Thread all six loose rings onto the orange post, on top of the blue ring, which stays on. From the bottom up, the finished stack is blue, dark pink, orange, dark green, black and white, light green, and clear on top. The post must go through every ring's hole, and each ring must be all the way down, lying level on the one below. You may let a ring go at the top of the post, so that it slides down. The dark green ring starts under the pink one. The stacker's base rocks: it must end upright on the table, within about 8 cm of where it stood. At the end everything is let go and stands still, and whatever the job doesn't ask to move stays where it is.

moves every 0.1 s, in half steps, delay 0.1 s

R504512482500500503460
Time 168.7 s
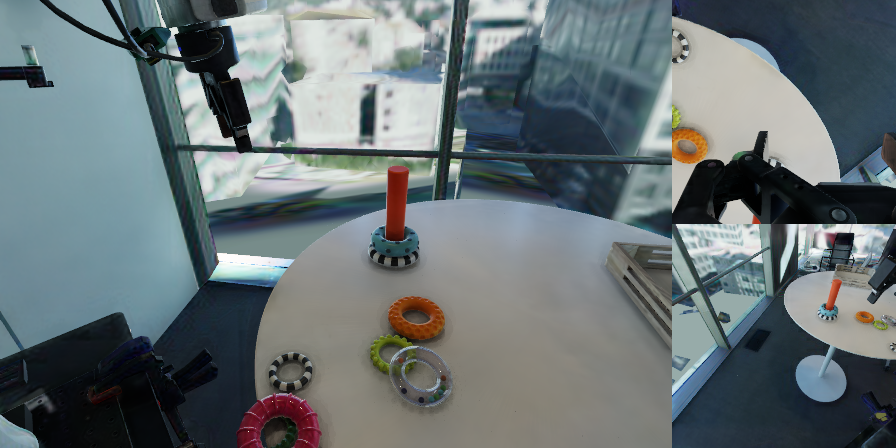C528 R461541392510599508451498587088e381441298

R509524461500500503460
R516538440499500506462
R520546424500498507472
R523548415502498506482
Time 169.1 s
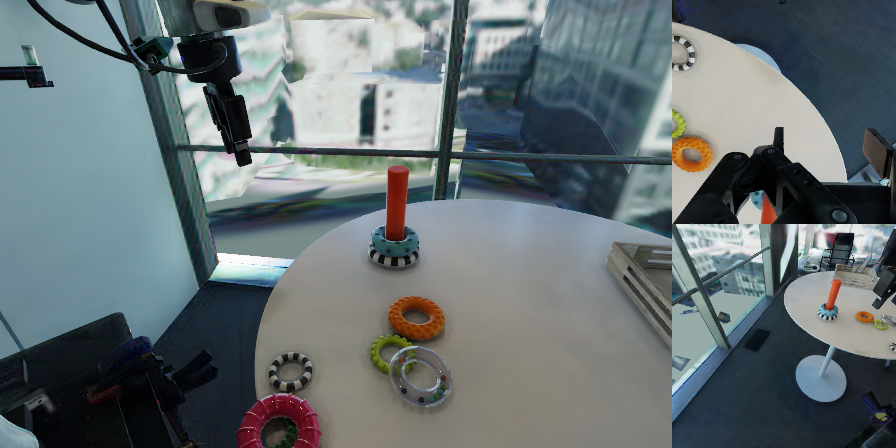C528 R462545388507600507452498587059e381441298

R516532437502500503492
R514530436502500503500
R512532435503498505500
R514538424503498505500
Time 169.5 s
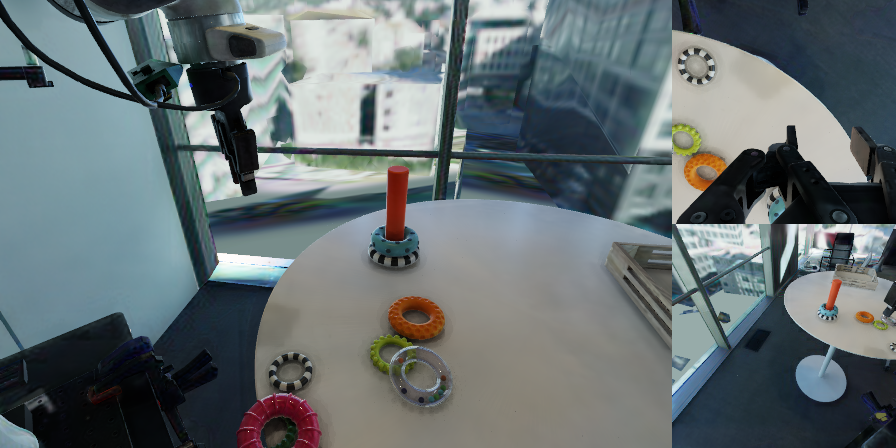C528 R465552377504600505452497587046e382441297

R510528439
R512530437505500504500
R512530435503500505500
R515538425503500505500
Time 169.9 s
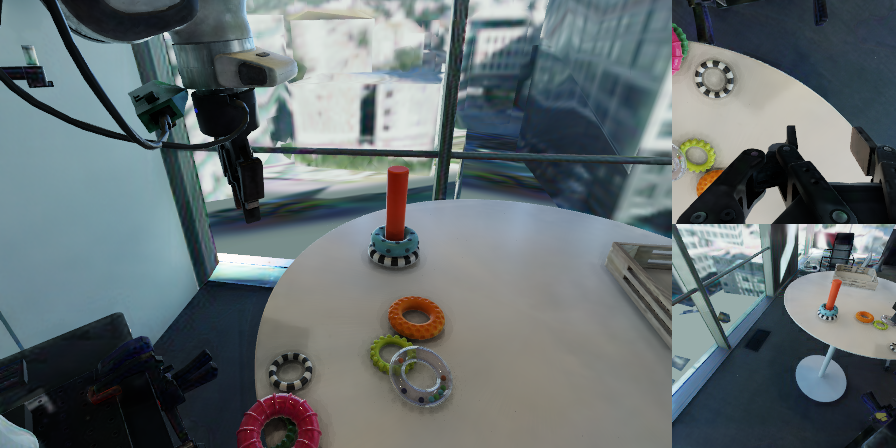C528 R468558368500600505452496587046e383441296

R513528442
R515532438502498503500
R515536435502498503500
R520542424501498504500
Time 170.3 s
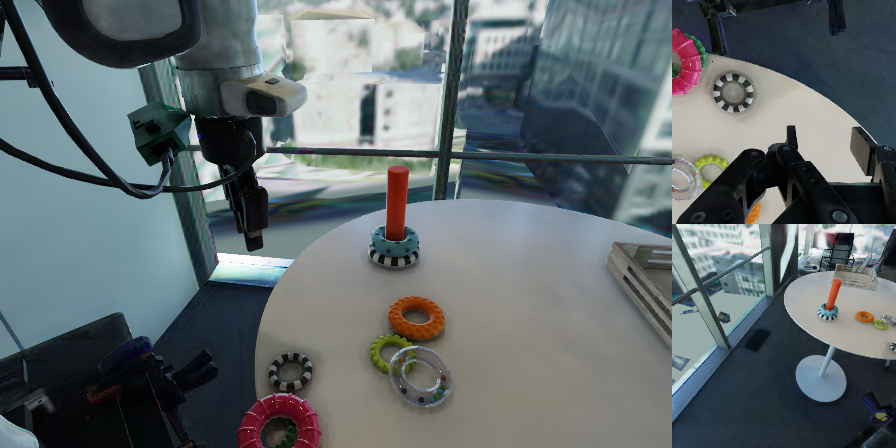C528 R469564358497600506452494587046e383441296

R519534440
R521538436501498504500
R523542432500498503500
R525548421499498506500
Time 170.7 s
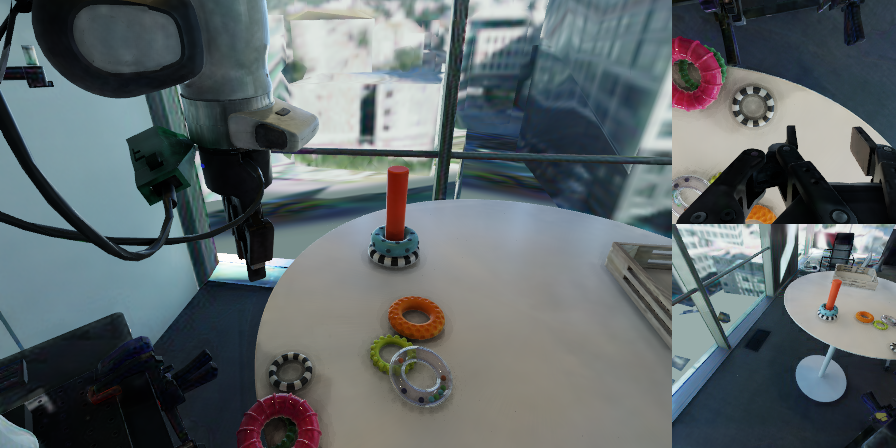C528 R471569349494600506452492587046e385441296

R521538436
R522540435498498504500
R523542432498498504500
R524546427498496504500
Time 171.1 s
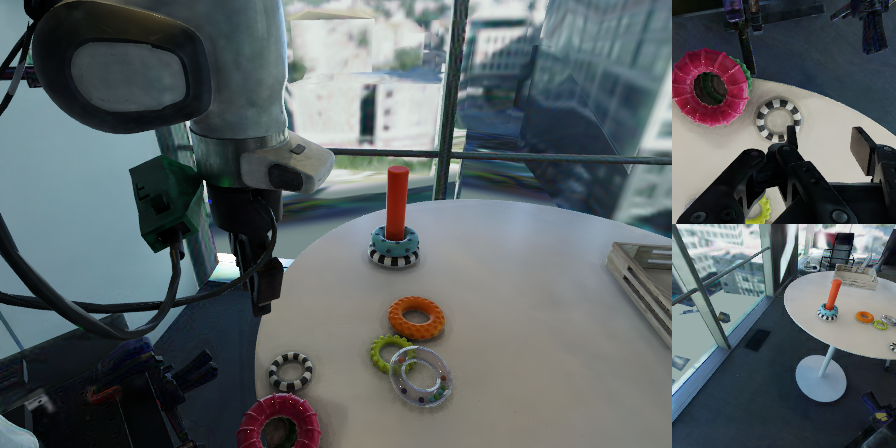C528 R473575340491599506453490588046e390440297

R521538436
R520536442497498502500
R518530450
R517526456498498501500
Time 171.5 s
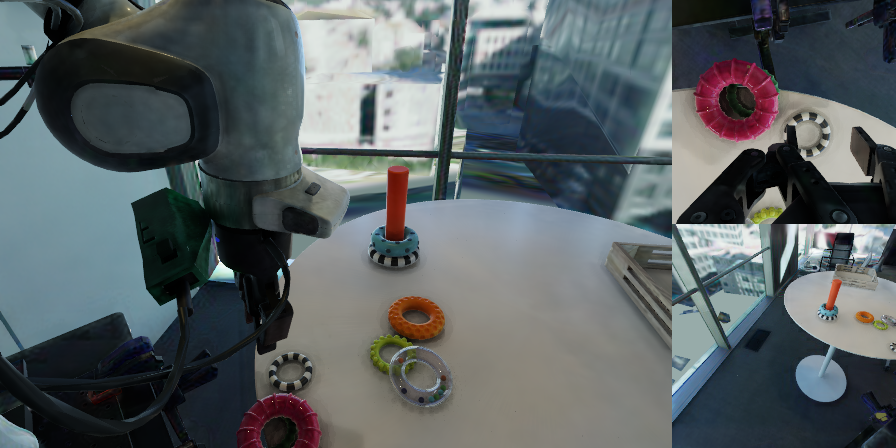C528 R475581331488599506453489588046e395440299

R517522458
R516518464
R517514468
R515510472498498501500
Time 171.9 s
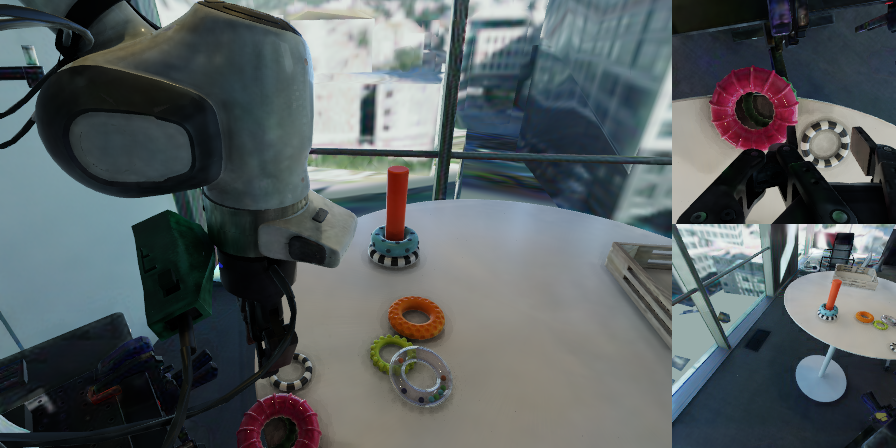C528 R476585326487599506453489588046e399440300

R516510474
R516508474
R517508473
R517506478
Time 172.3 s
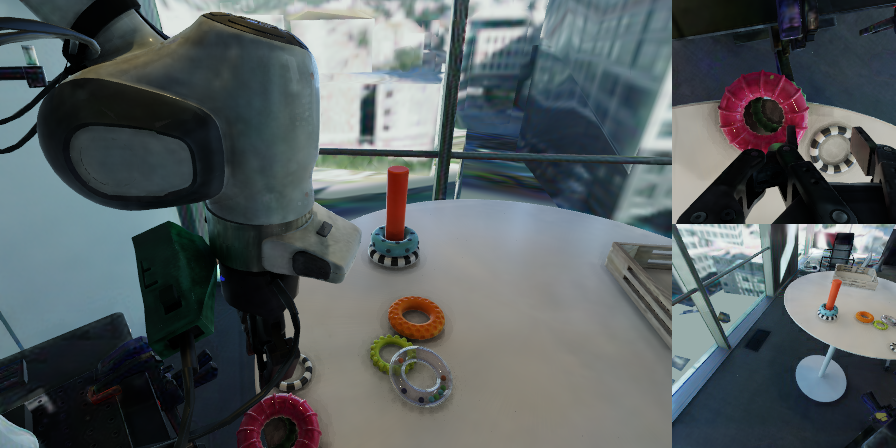C528 R477586324486599506453488587046e401440300

R516504484
R513500488
R513498491
R513498491
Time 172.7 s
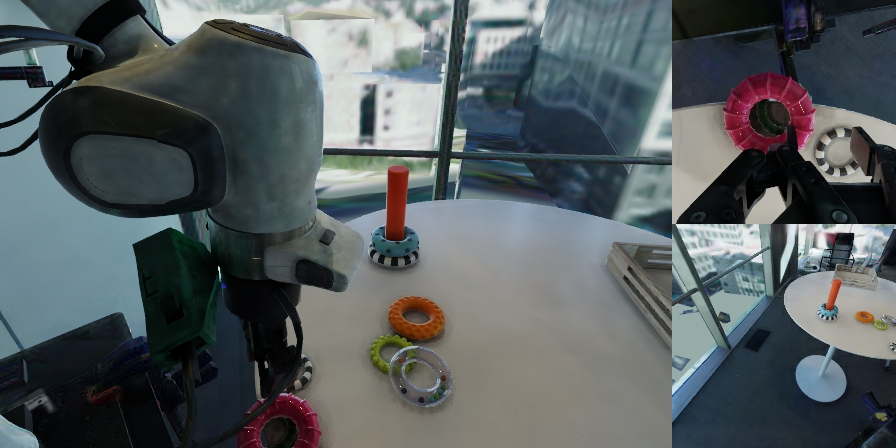C528 R477587322486599506453488587046e402440301

R513498491
R510498490
R507500493
R504500495
hold
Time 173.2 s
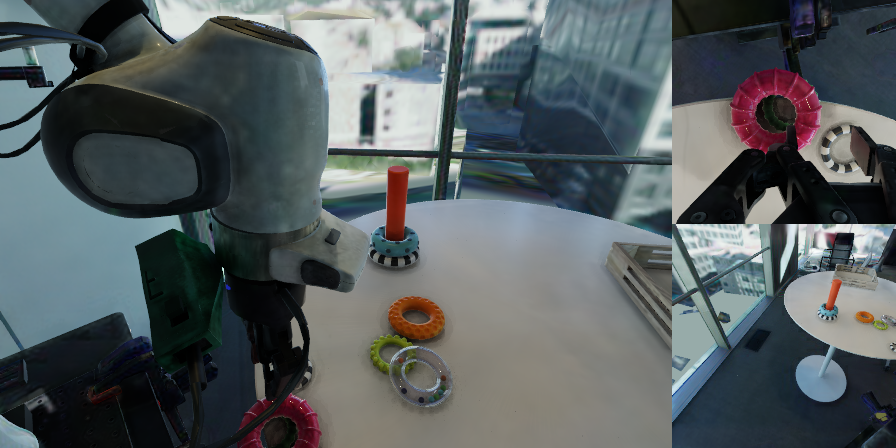C528 R479587321487599505452489587046e403440301

hold
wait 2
R493528497503500500500
R488554494504500499500
R487572495
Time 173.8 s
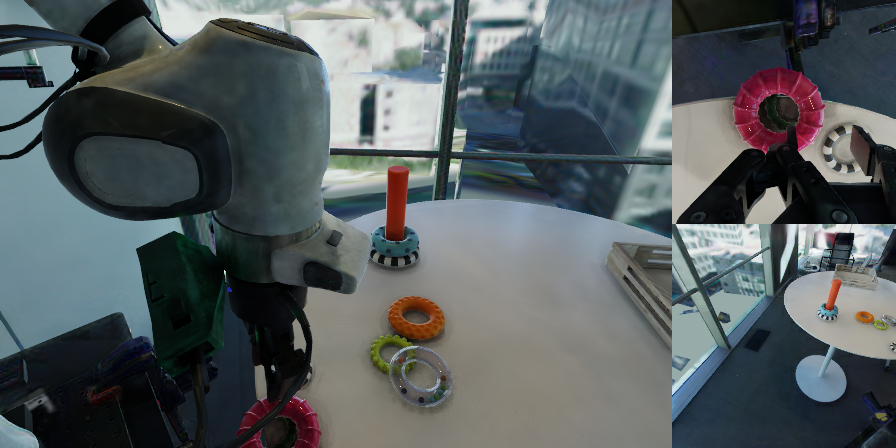C528 R479588321487599505452489587046e404440301

R486578500
R487560507
R493542510
R497522512
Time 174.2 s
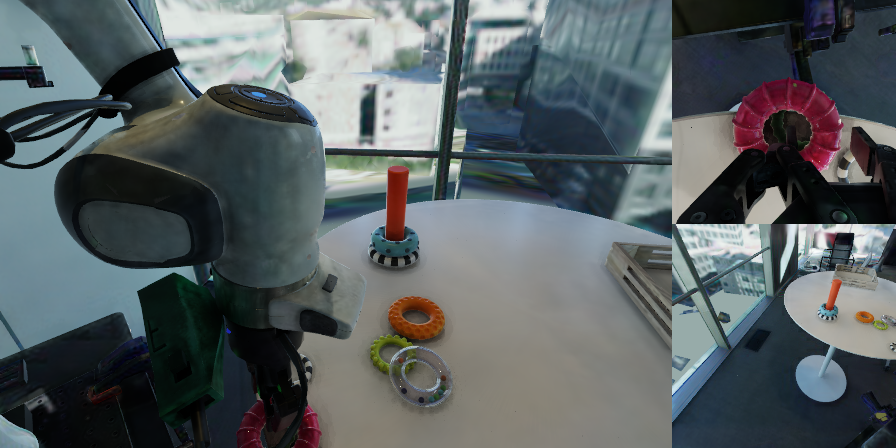C528 R478598319487599506451489587046e412442305

R499508513
R500500514
R500498514
R498498514
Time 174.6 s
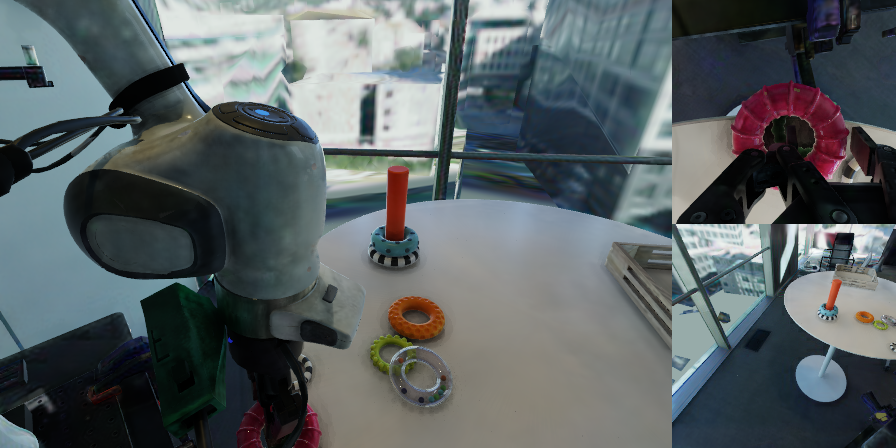C528 R477600319487599505451489587046e415442307

R498498511
R497498507503502500460
R500498503503502500460
R500498500502502499460
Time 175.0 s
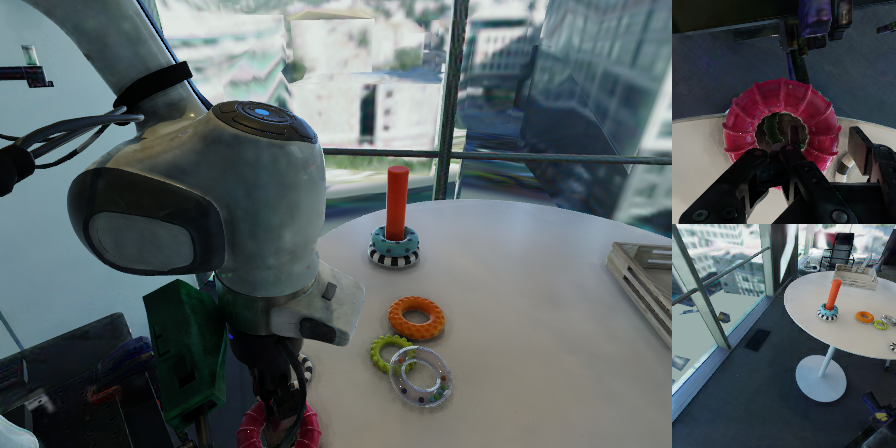C528 R477600320487599507452488587037e415442307

R499498498500500500468
R499498498500500500472
R498498501500500500472
R498498501500500500472
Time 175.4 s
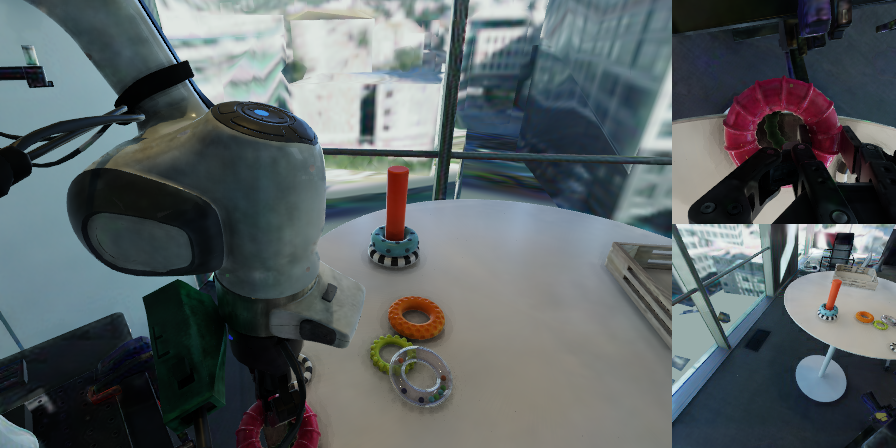C528 R477599320487599507453487587028e414442307

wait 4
R500476503
R501452504
R509412523
R517380542
R534374572
R543380595498502497490
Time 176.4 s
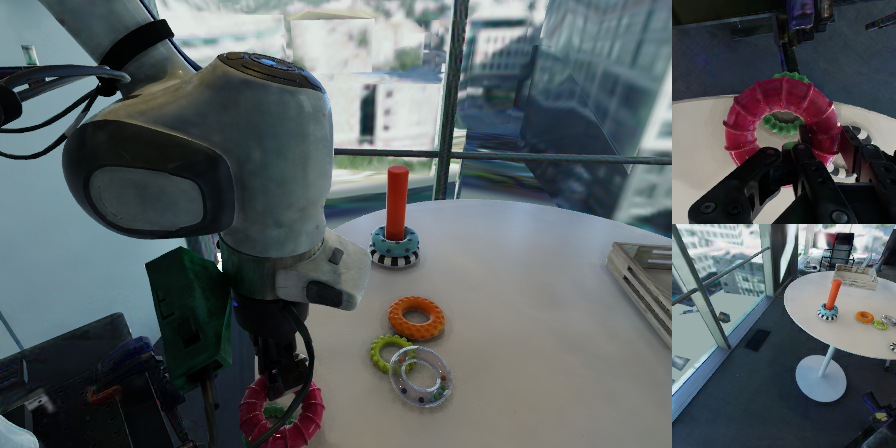C528 R480589324487599508452486587028e407441303

R542410597495502496490
R539436590490502497490
R537456579490502500490
R530476552491502501490
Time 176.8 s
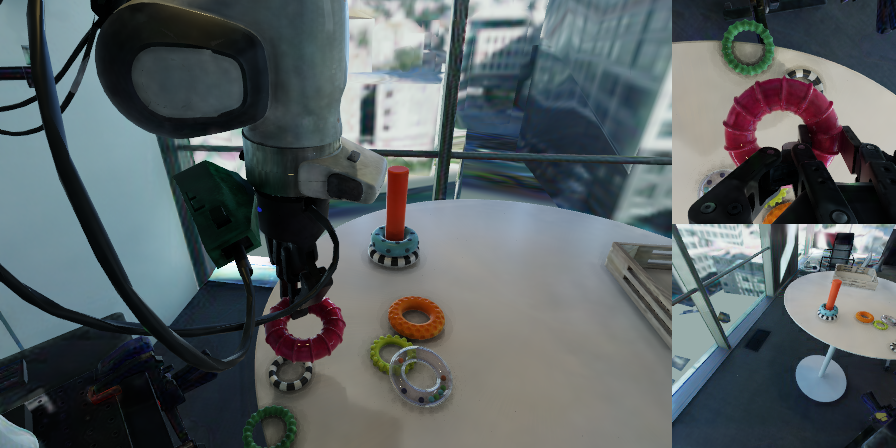C528 R486574340491599509452487587028e400440301

R533478550491502501490
R537480555491502501490
R540474567491502501490
R535482556491502501490
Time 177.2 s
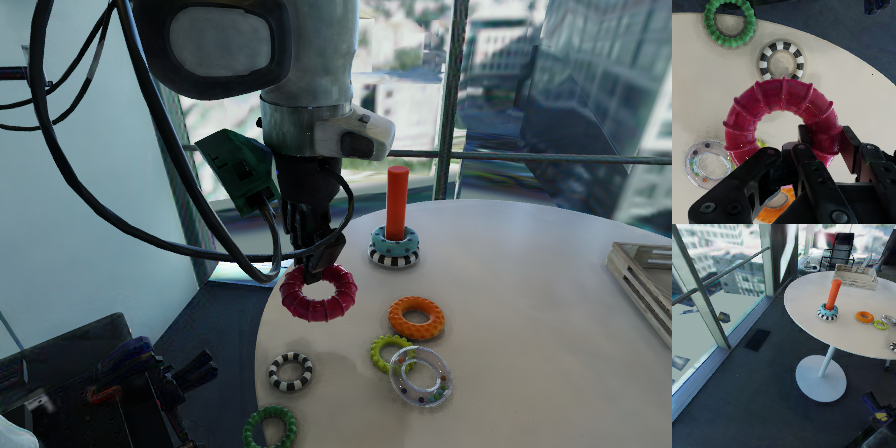C528 R490568349492599509451489587028e401440303

R536480560490502503490
R539480561490502503490
R543476570490502500490
R538484557491502501490
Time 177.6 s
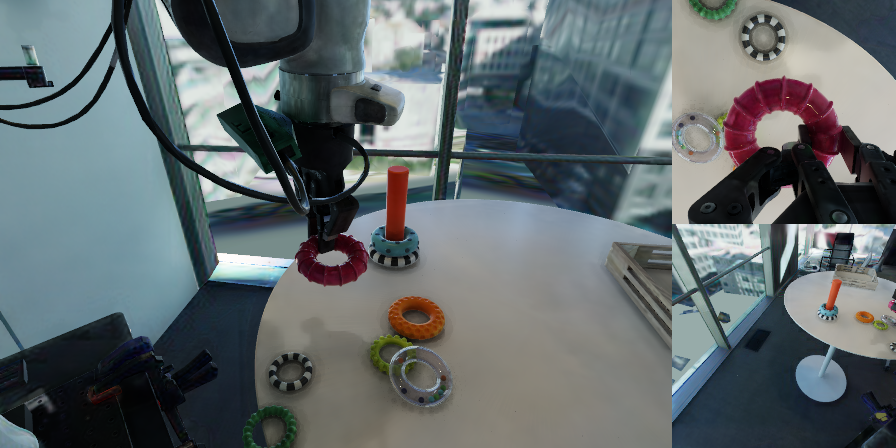C528 R495563358494599508451490587028e404440306

R537484559491502501490
R539482561488502501490
R544476569488502501490
R536484558488502501490
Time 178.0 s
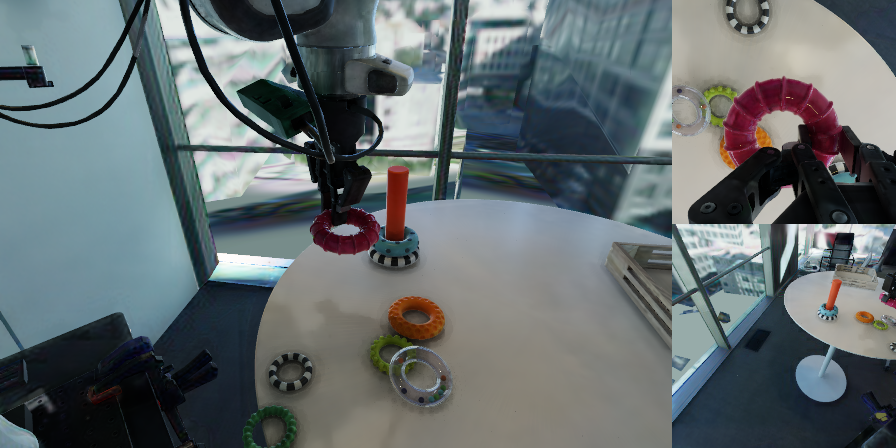C528 R499558368495600507451491587028e407441310

R540484563491502501490
R541484564490502500490
R547478572490502500490
R539486558490502500490
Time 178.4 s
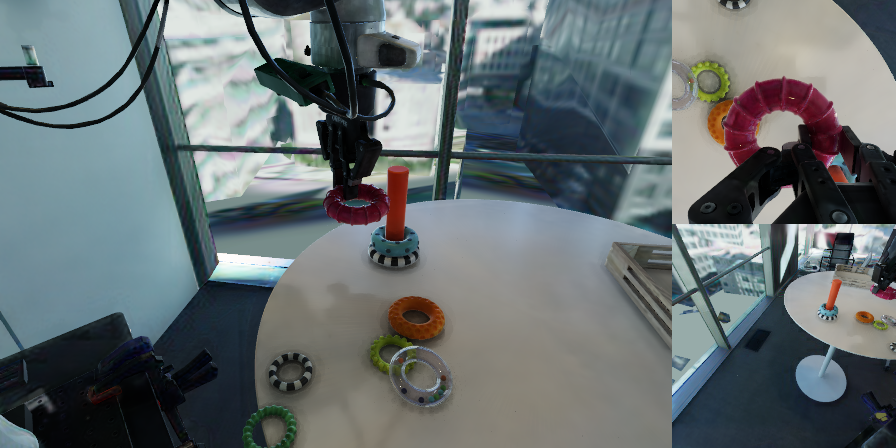C528 R504553377497600506451493587028e411442314

R540486563490502500490
R544486565490504500490
R548480574490504500490
R540488560491502501490
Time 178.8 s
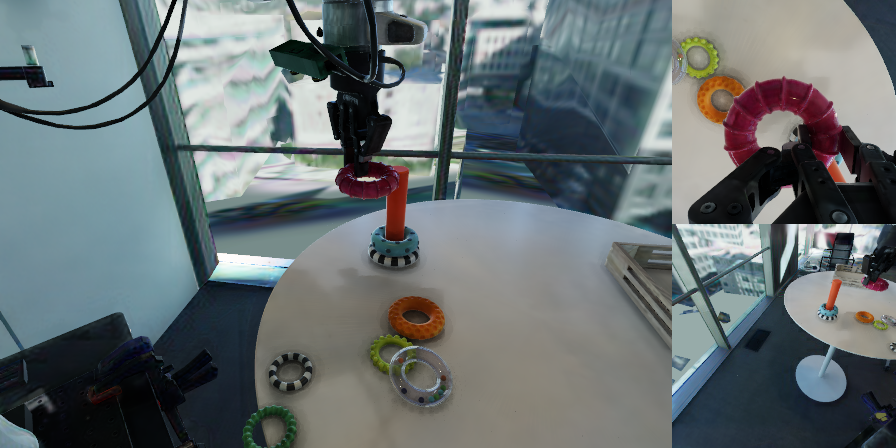C528 R508548387498600505451495587028e415444318

R542492566491502501490
R546498571490502500490
R550498577490504500490
R543504567490504500490
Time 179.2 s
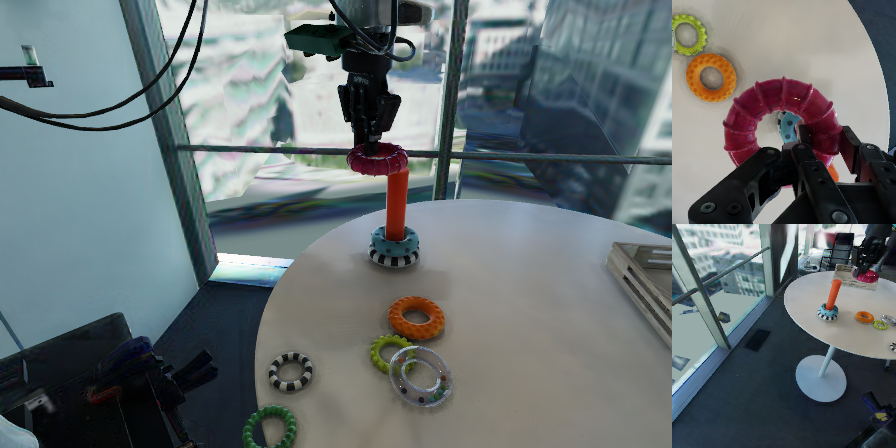C528 R513543397499600505450496587028e420446323

R541512561491504501490
R538518554491504501490
R535522546491502501490
R532522541492502503490
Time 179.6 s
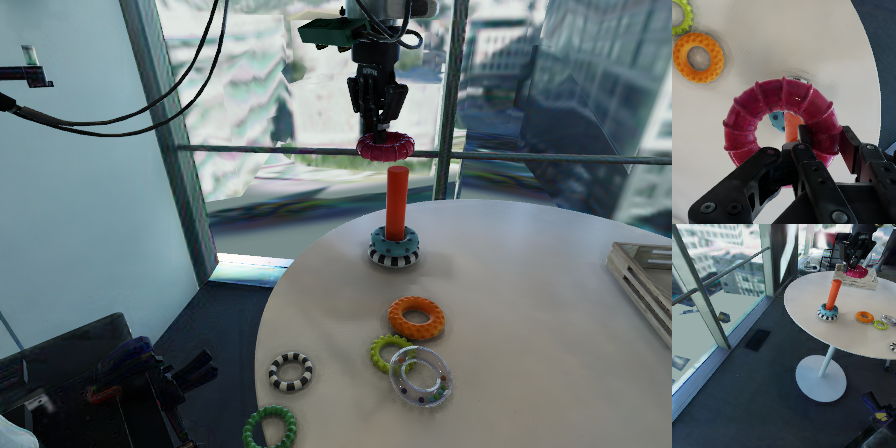C528 R517542406500600504451497587028e425450328

R527522535492504503490
R525520529492504503490
R522520524494504502490
R519520523494504502490
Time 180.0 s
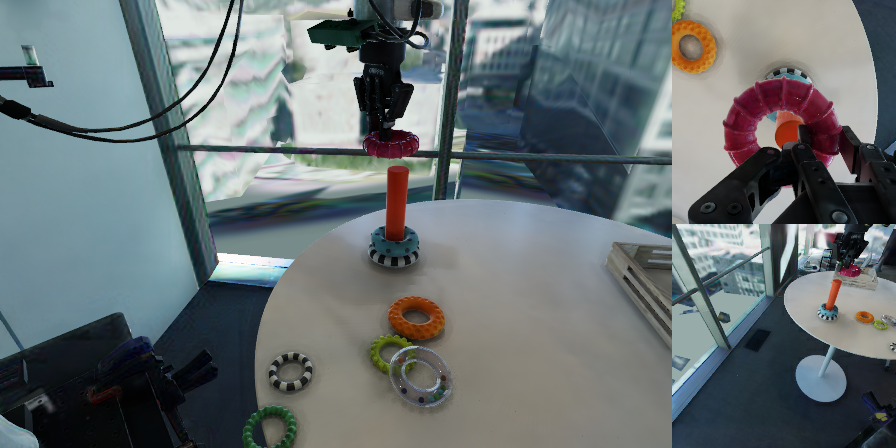C528 R520542410500600503451497587028e429453332

R518520522494502502490
R515520521494502502490
R514520517494504502490
R511520512491504501490
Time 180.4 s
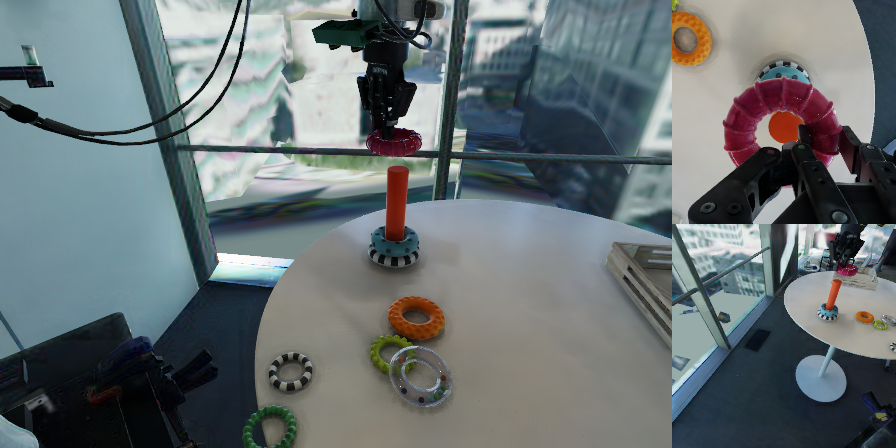C528 R522543413500600504450497587028e431455334

R509520506491504501490
R508520504494502502490
R507520503494502502490
R507520500494504502490
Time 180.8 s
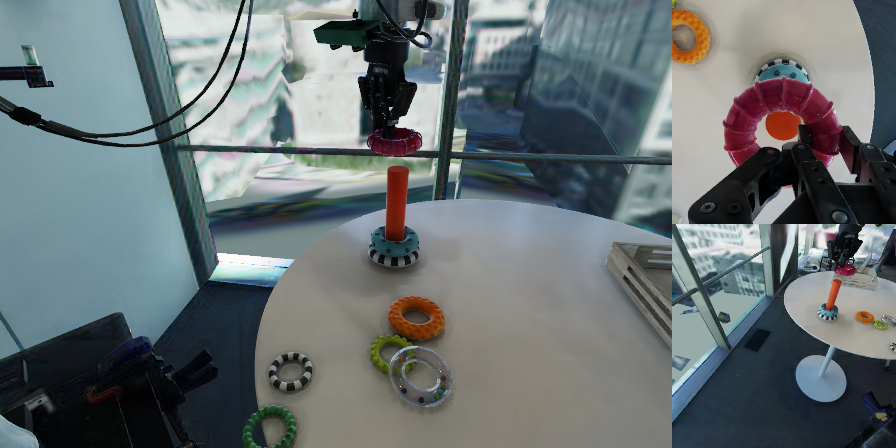C528 R522543414500600503451497587028e432456335

R506518501494504502490
R506512501
R506506501
hold
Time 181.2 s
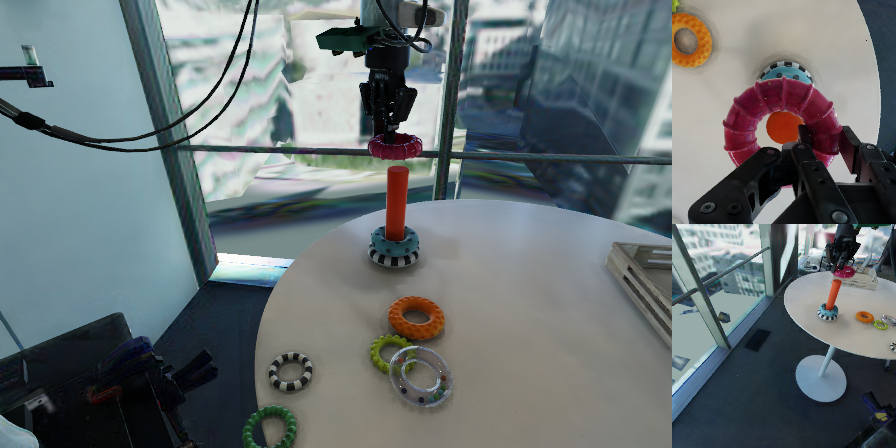C528 R523545414499600500452500588028e433457336

R500496497
R499496498
R496496498
R496498498
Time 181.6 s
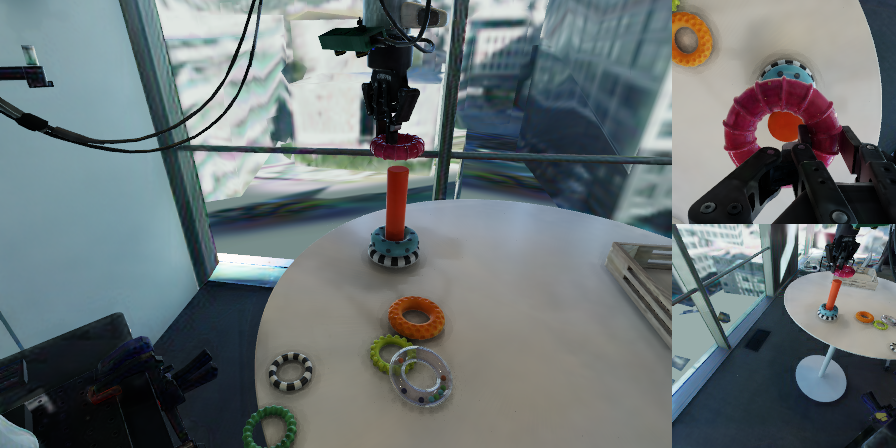C528 R524545414499600500452500588028e434458336

R496498498
R496498498
R496498498
R496498498
R496498498
R498498497
R498498497
R498500497
R498500497
hold
R498502497
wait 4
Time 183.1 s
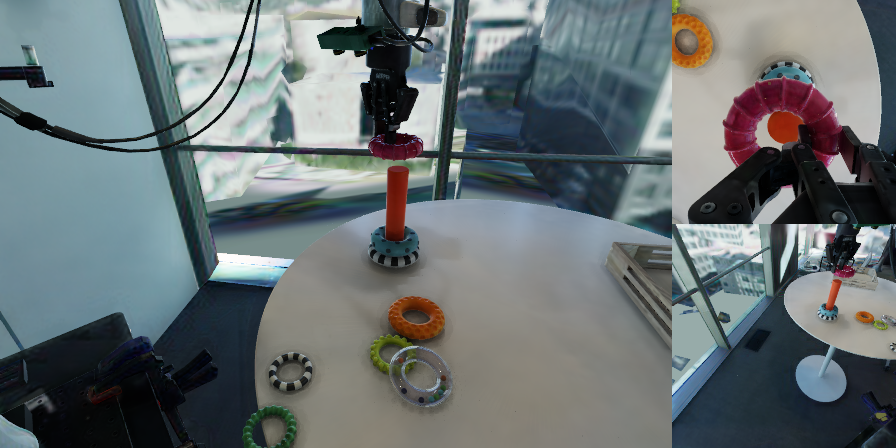C528 R523545414499600500452500588028e434457336

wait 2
R509518509
R516536516
R517548517
R517556517
R516548516
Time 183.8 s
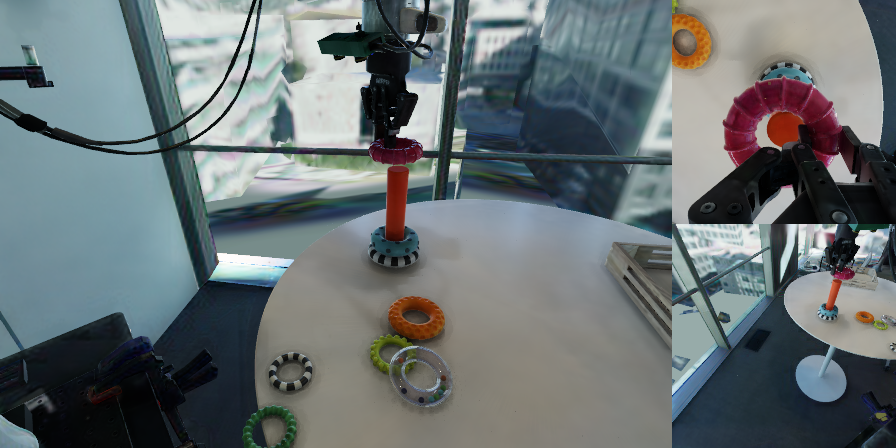C528 R523548414498600500452500588028e434458337

R514536512
R514520512
R511512512
R511508512
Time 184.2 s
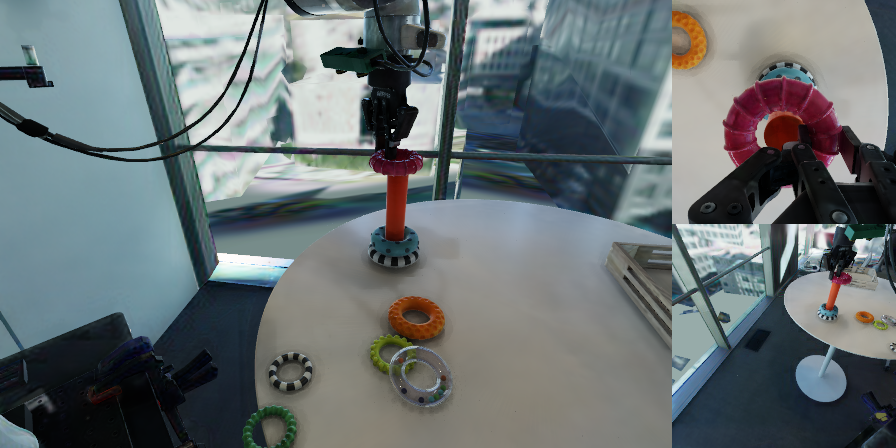C528 R524553415498600499452500588028e435459338

R511508512
R511508512
R511508512
R510516510
R509522509
R506522505
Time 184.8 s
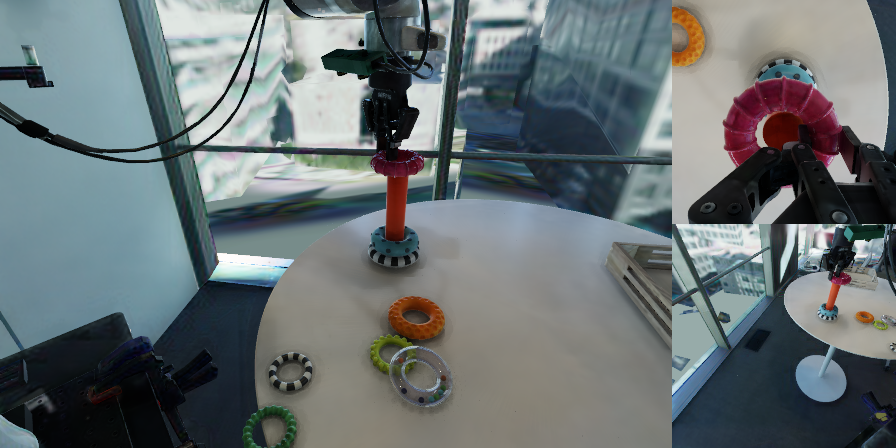C528 R524553415499600500452499588028e436460338

R503520505
R502514503
R502506503
R501502502500498500514
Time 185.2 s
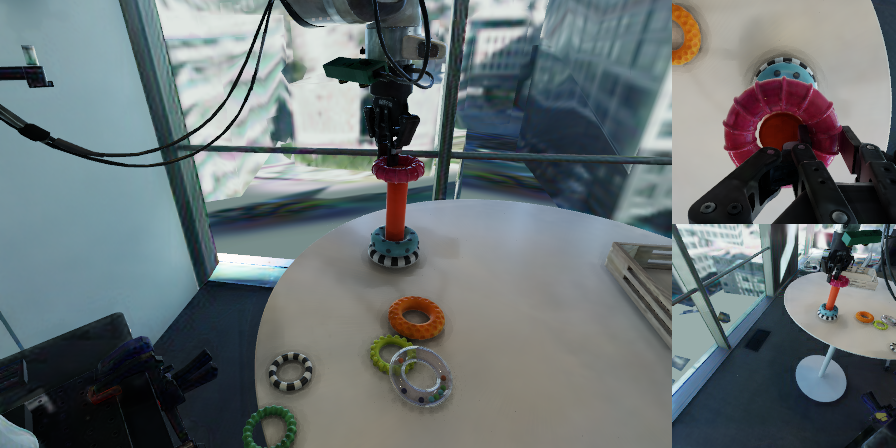C528 R525556416499600500452499588028e437461339

R501502502500498500512
R501502502500498500512
R501502502500498500505
hold
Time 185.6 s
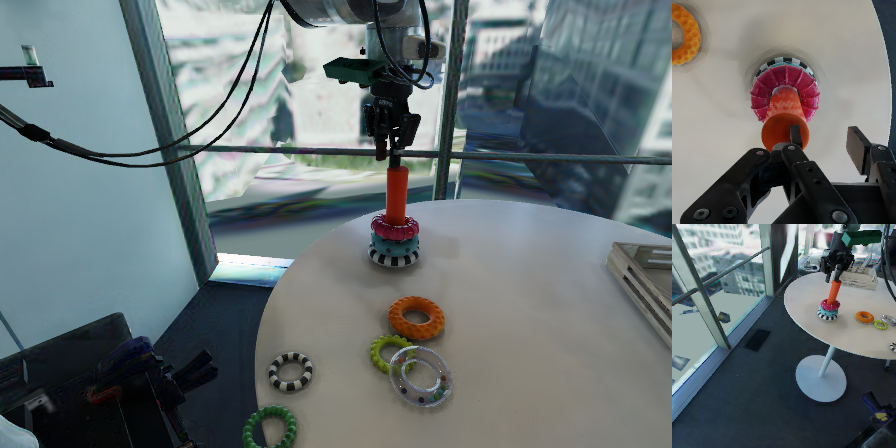C528 R525556416499600500452499588040e437461339

hold
hold
hold
hold
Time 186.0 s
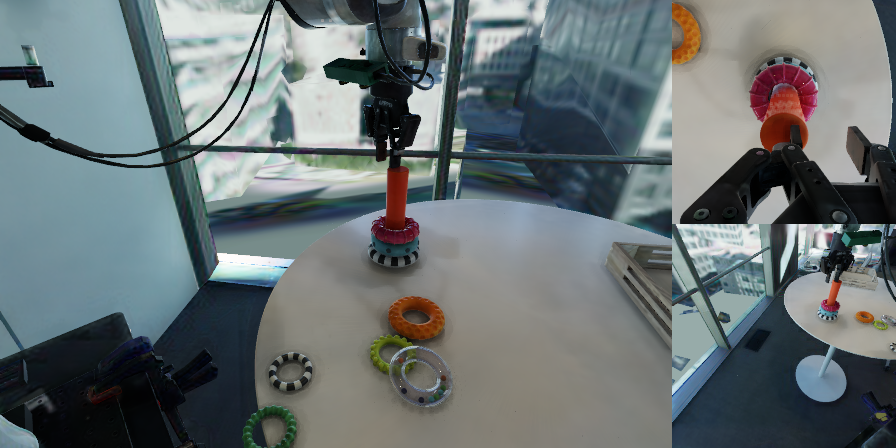C528 R525557416499600500452499588040e437461339

hold
hold
R500470500
R500440500
R501438470500502500506
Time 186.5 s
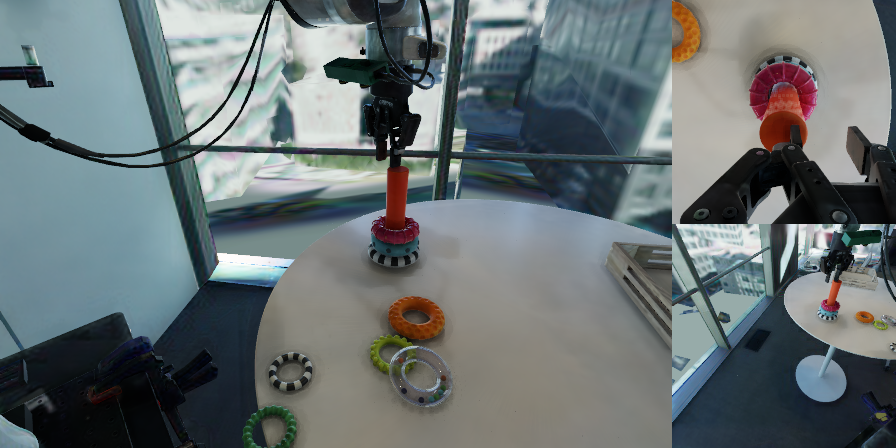C528 R525556416499600501451499587040e437461338

R495446435498502501506
R493462424
R489478405
R483488394
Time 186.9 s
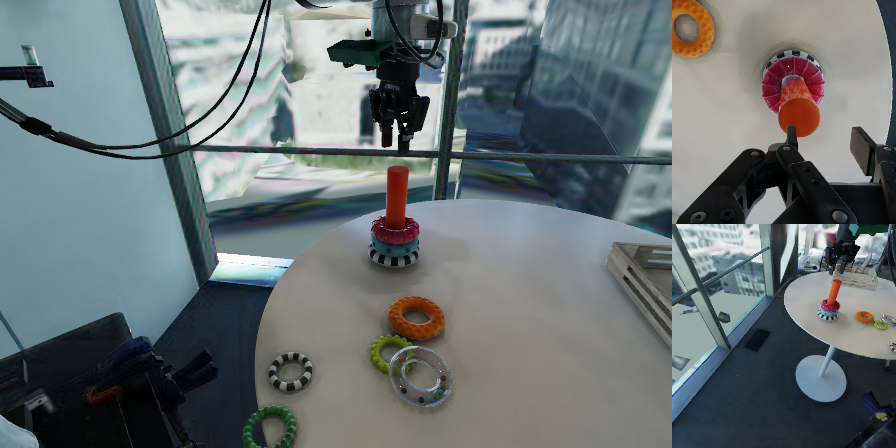C528 R528549412501600501452499588046e435458336

R480494386
R479498385
R480504386
R480506389
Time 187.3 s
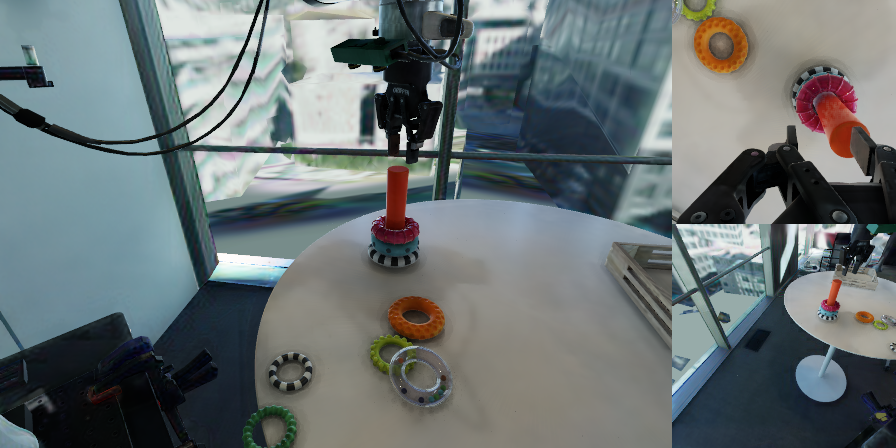C528 R529549398499600499452500588046e433454330

R478526400
R478542407
R478554417
R477568433
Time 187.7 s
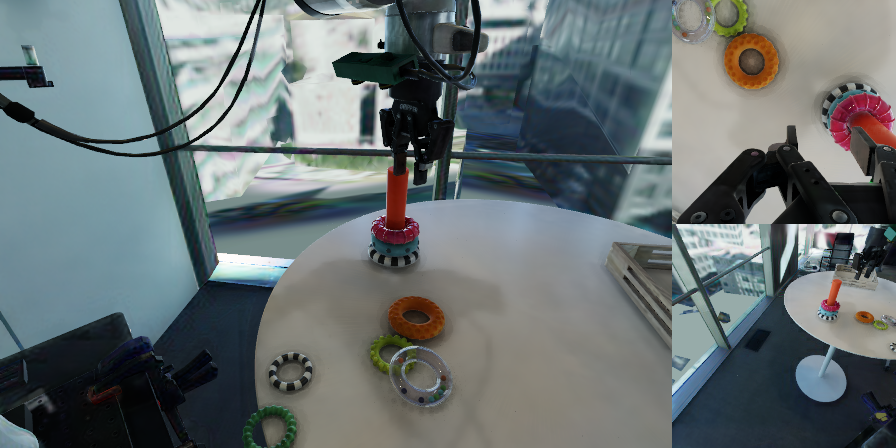C528 R529554384500600499451501587046e430451325

R479576446
R479578456
R483584463
R487588465
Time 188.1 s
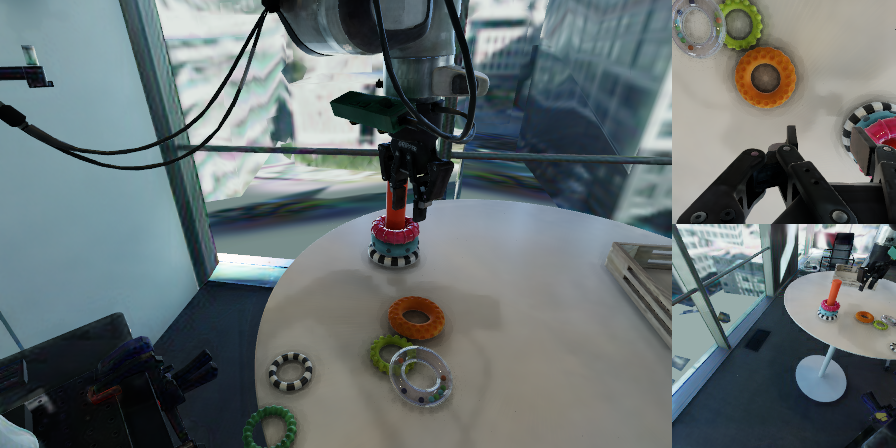C528 R528566376500600499451501587046e431451324

R491586467
R494564475
R494552477
R494542482
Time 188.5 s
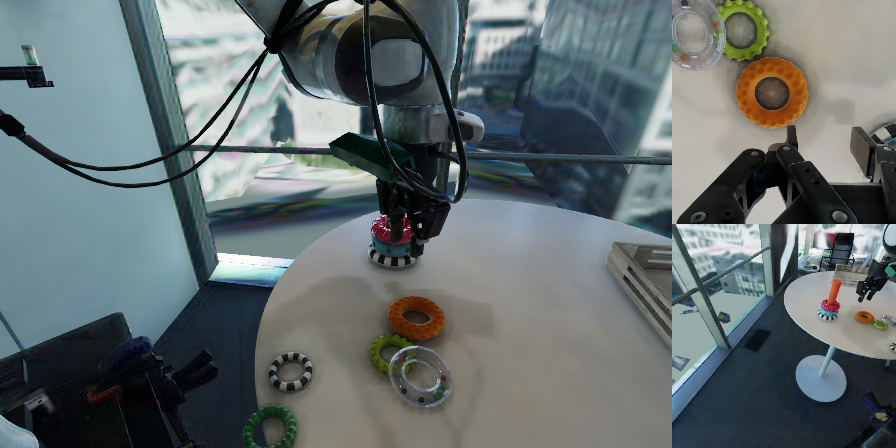C528 R527578372500600498451501587046e434453325

R494536482
R494532485
R494528485
R495524486
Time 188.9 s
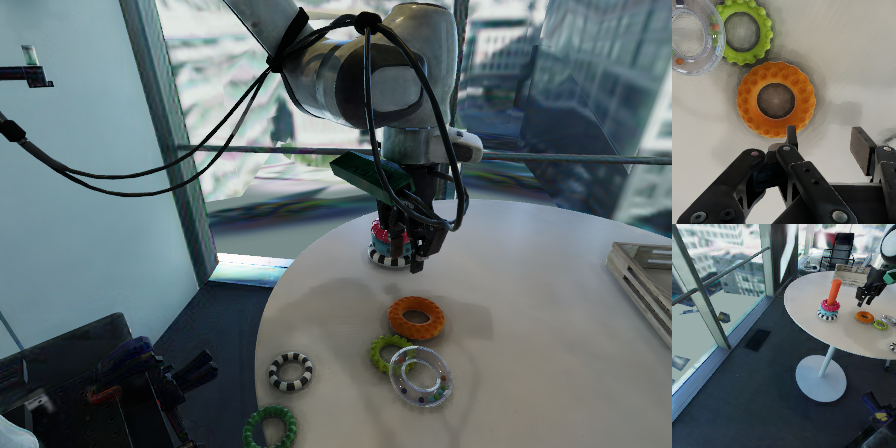C528 R527584371500600498451501587046e437455326

R493520487
R493518487
R493518487
R493518487
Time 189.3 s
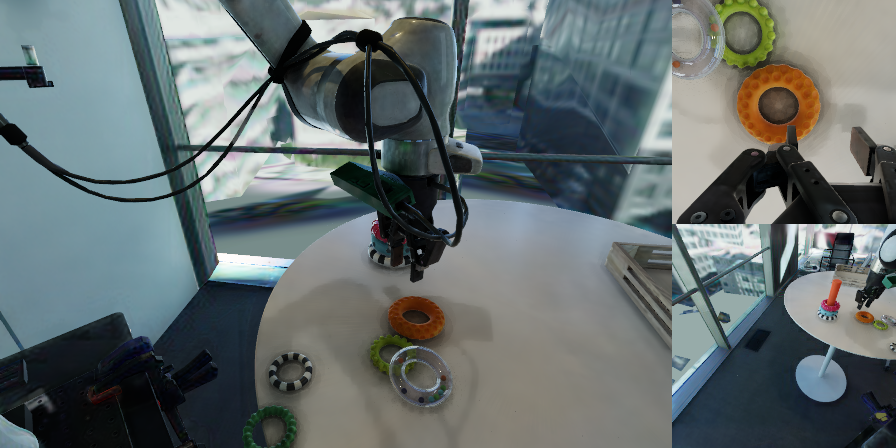C528 R527587370500600498450501587046e438456326

R495512489
R494506492504504502500
R494502492504504502500
R494500495504504502500
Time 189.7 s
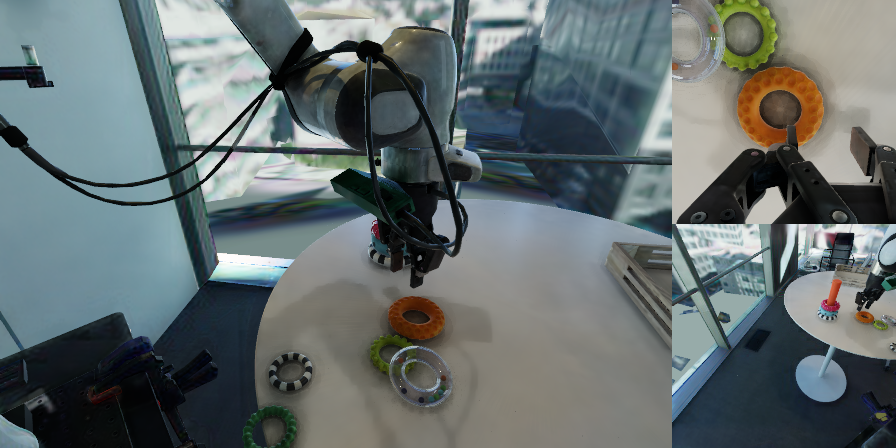C528 R527589369500600498450501587046e439457327

R495500493504504502500
R495500493504504502500
R495498493
R494498495
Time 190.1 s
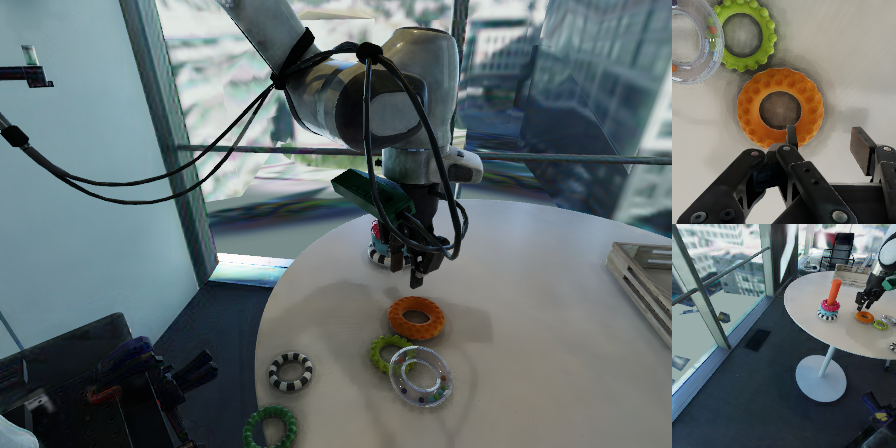C528 R527589369499600499451500587046e439457327

R495498496
R494496499
R496494501
R497494500
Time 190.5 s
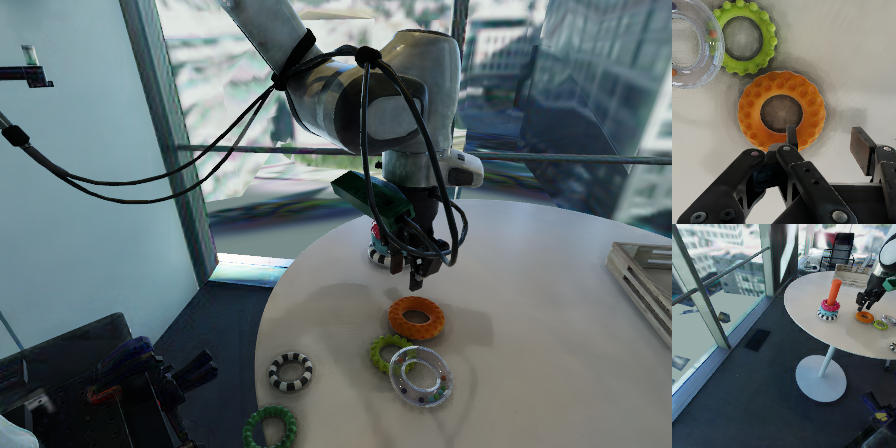C528 R527590368499600500452499588046e439457326

R497494500
R497496500
R497496500
hold
hold
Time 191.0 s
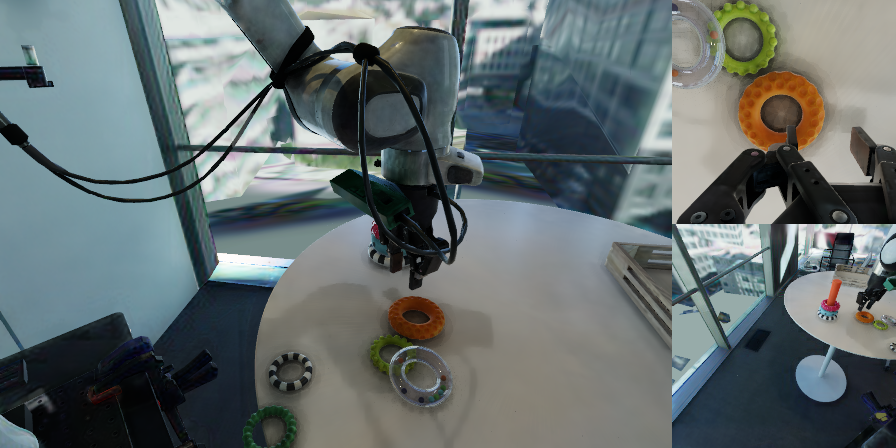C528 R527589368499600500452499588046e438456326

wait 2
R500528500
R499556496
R500572497
R504582499
